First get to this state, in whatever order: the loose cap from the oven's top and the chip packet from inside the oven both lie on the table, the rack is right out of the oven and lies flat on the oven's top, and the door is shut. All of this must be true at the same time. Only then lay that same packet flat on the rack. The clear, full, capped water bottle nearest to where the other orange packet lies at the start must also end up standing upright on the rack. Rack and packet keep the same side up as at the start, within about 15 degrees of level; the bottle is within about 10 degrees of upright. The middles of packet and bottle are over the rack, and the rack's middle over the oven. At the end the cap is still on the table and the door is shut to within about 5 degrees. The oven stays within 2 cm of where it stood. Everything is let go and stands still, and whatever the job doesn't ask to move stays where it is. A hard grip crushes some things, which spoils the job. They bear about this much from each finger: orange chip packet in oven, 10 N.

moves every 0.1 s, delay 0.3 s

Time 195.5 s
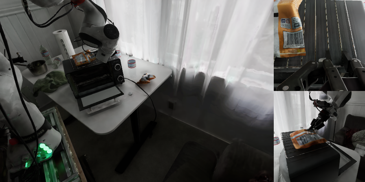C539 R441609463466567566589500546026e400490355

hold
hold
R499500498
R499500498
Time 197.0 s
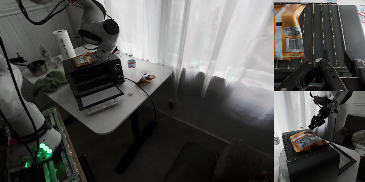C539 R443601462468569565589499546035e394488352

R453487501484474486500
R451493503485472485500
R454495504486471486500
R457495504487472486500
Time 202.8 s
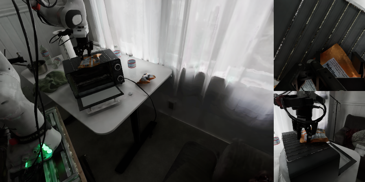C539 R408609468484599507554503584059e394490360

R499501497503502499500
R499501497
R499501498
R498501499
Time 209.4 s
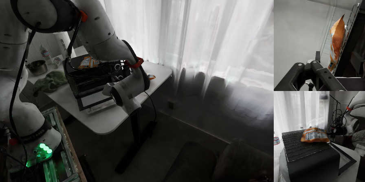C539 R442605430445474579504594534059e443513352

R497500498
R497500498
R498500499
hold
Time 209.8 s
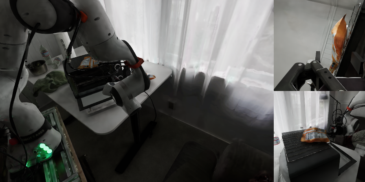C539 R442605430445474579502594533059e443513351

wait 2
R491500511500501500500
R484500521
R480500527500502500500
R486502525499503499500
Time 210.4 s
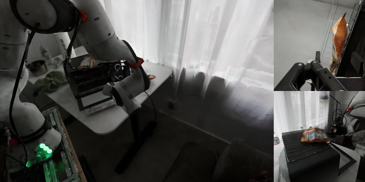C539 R441605429444473579502594533059e443513351

R488505524498504498500
R490506522498505497500
R491507521498505496500
R491507520497504496500
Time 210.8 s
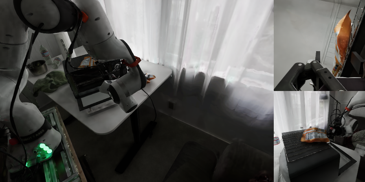C539 R436603435444470577499594535059e442513353

R492506518497504496500
R493506517498504496500
R494505516498504496500
R494506515498504496500
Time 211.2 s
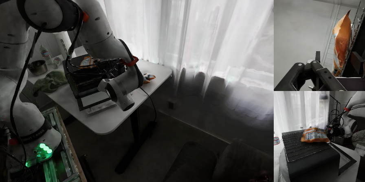C539 R433604439445470578498594535059e442513354

R494506515497504495500
R496506513497504495500
R497506511498504495500
R499505509498504496500
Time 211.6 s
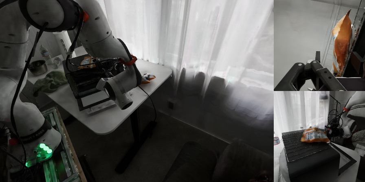C539 R431604441445470578498594535059e442513356

R500505508498504496500
R500506508498503496500
R500506508498503496500
R499504506498502496500
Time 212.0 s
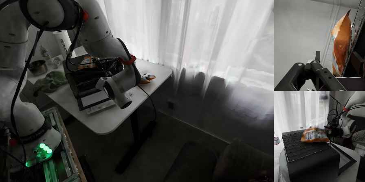C539 R431604442446470578499594535059e441513356

R499503504498502497500
hold
hold
R501500498
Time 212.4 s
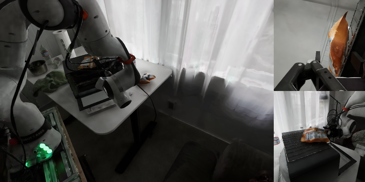C539 R431605444446473580503594533059e440512357

R501501498
hold
hold
hold
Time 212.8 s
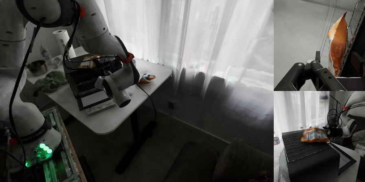C539 R431605444447475581504595532059e439511357

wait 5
R501500500501500501460
R501500500501500501460
R501500500501500501460
R501500500501500501470
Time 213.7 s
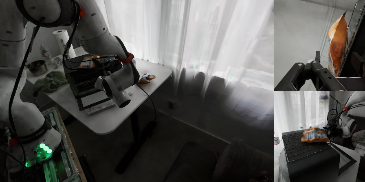C539 R430605444447475581504595532056e439511357

R501500500501500501480
R501500500501500501489
hold
R502499500
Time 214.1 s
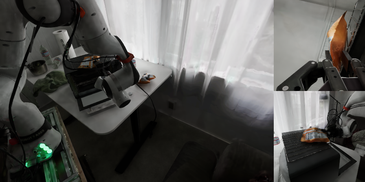C539 R430605444447475581504595532018e439511357

R502498501
R502497501
R501498500
hold
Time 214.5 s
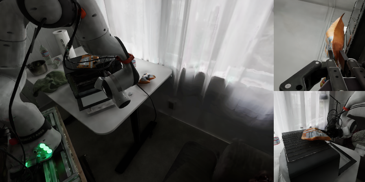C539 R430606444447474581503595532017e440511357

hold
hold
hold
hold
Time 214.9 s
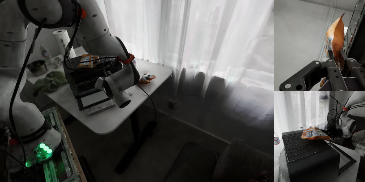C539 R431605444447474581503594533016e440512357

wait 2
R500498500497498506500
R500497500495496512500
R501492500494495515500
R501488500494495515500
R502482500495496512500
R502478500496497510500
R502481500497498506500
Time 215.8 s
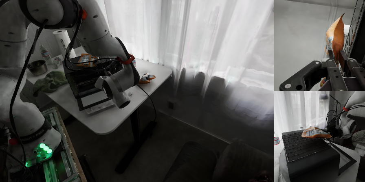C539 R430604444447471580492595530016e440512357

R501485500497499503500
R500490500497499502500
R499492499497499501500
R499493499497499501500
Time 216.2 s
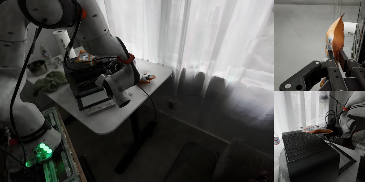C539 R431600444448468579484595528016e440511357

R498494499
R498494499
R498496499
R498498499
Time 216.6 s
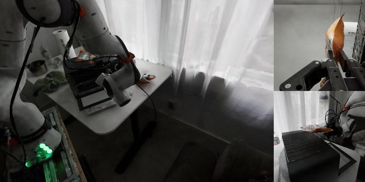C539 R431599444447468579483595527016e439510357

hold
R499503501
R500504501
R500505502
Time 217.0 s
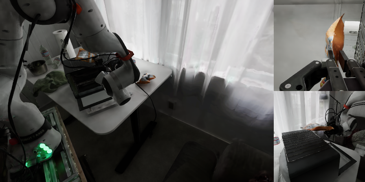C539 R431597443447468579482595526016e437509356

R501504502
R501503502
R501502501
hold
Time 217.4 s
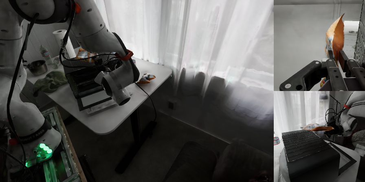C539 R431598443447469579483595525016e437508356

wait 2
R507501487
R513501473
R518501460
R515500461
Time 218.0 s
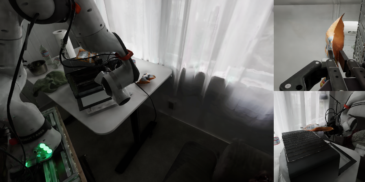C539 R431598443447470579483595525016e437508355

R515496458
R514494456503498501500
R514494452503497501500
R512494460503497501500
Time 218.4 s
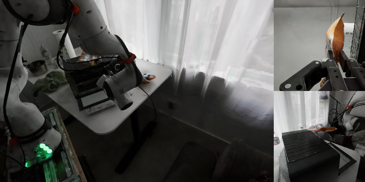C539 R437600435450471581484596524016e438509351

R513495459503497501500
R514496457503496501500
R515497452503496501500
R513497460502496501500
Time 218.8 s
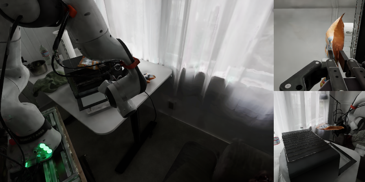C539 R441599424451471582484596524016e439509347

R514502459502496501500
R514505457503496502500
R516508453503495502500
R512507462503496503500
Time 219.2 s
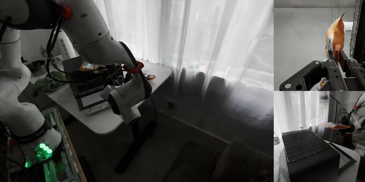C539 R446599413450472582486596524016e441509343

R513511461503496502500
R512515460503496502500
R514518456503496502500
R511514463504496502500
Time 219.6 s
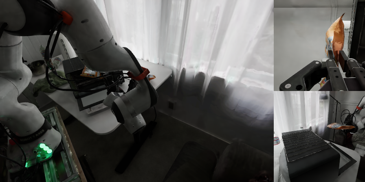C539 R451602403450472582485596524016e444512339

R511518462504496501500
R510521461505496501500
R511525457504496501500
R509521463505496501500
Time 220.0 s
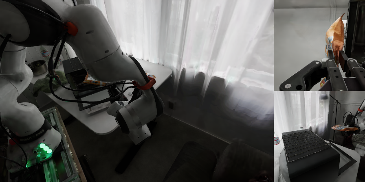C539 R455607394450472582484596523016e448517335

R510523461505496501500
R510524460505496501500
R512527456504496501500
R509521462504496501500
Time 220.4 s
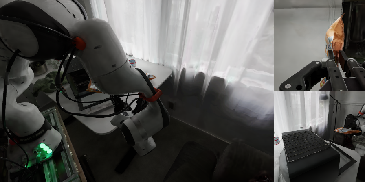C539 R459614385450472582484596523016e452524331

R508524462504496501500
R507527462504495501500
R508532460504495501500
R505527465504495501500
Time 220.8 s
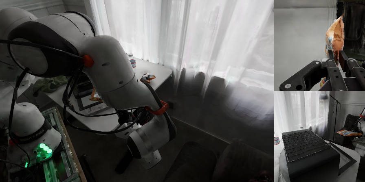C539 R464621377451472582485596523016e456532327

R502532470504496502500
R500538475504496502500
R498540478504495501500
R495544482505495500500
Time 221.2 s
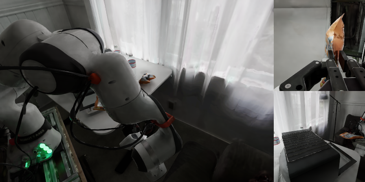C539 R467629369451473583485596523016e460541324

R494543485505495499500
R493539487505496498500
R492532488504496498500
R492527489504497495500
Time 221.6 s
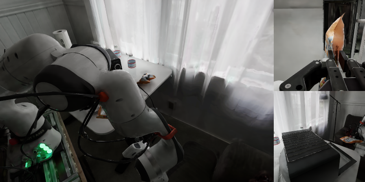C539 R469641367451473583485596523016e462552322

R493523490503497492500
R493520490503498490500
R492518491502498490500
R491517492502498491500
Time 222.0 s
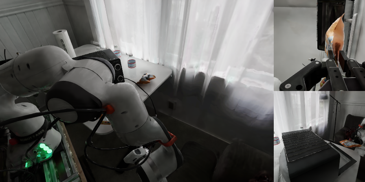C539 R469649366450473582489596525016e463559321

R490515492502498492500
R490515493502497495500
R489515493502497497500
R489514493502496499500
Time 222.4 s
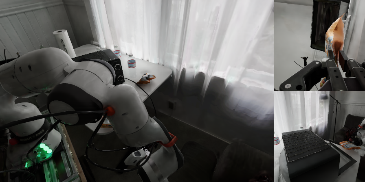C539 R469652366449477583499597526016e463561321

R489512492502496499500
R489510492501496500500
R490508492501496500500
R490506492501496500500
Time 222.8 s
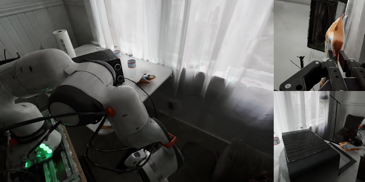C539 R469654366449478583501597526016e463562321

R490506492501496500500
R492505494501497500500
R494503496
R497501498
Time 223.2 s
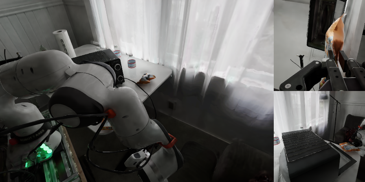C539 R468656365448478582501597526016e463563321

hold
R500497500
R501496500
R500496500
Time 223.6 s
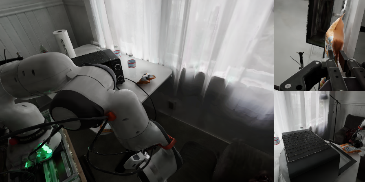C539 R467657364446478581501596526016e463564320

R500496500
R500497500
R500498500
hold
hold
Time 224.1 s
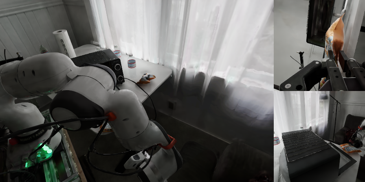C539 R467657364446477581500596527016e463564320

hold
R500499500500500500526
R500499500500500500526
R500499500500500500524
R500500500500500500514
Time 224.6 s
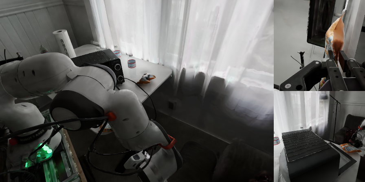C539 R467657364446477581500596527019e463564320

R500500500500500500505
hold
hold
hold
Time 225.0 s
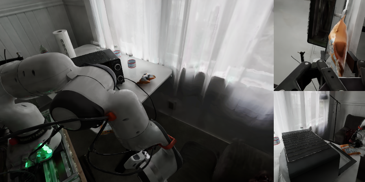C539 R467656364446477581500596527043e463564320

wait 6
R508500488
R517500475
R524500464
R528502457
R526487469491499500500
R522471483484498499500
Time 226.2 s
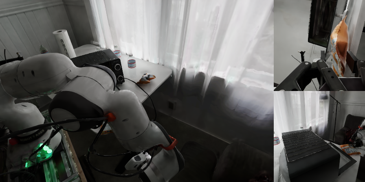C539 R470655360446477581502596528043e463564318

R517451503476496498500
R513435519469495496500
R504448542467497493500
R494465560468500491500
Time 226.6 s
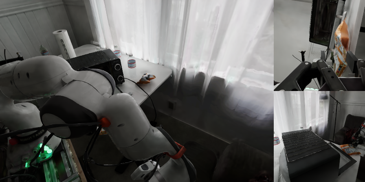C539 R478649350446485583502598519043e461558318

R482491578472505490500
R475512587475509490500
R472525589477511490500
R472529587478512490500
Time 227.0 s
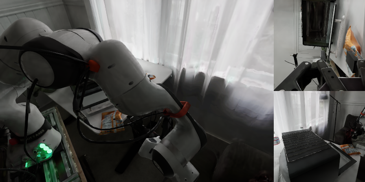C539 R482636363442514580511599491043e457534330

R476525578480512490500
R480520569482511491500
R486513550485510493500
R491509536488509494500
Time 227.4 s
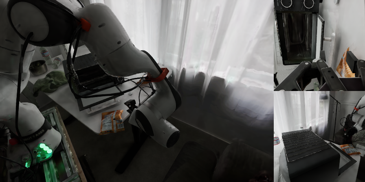C539 R476645390450535579520594471043e449519345

R496505518492507496500
R499502507494506498500
R501501501496506499500
R503501500497506500500
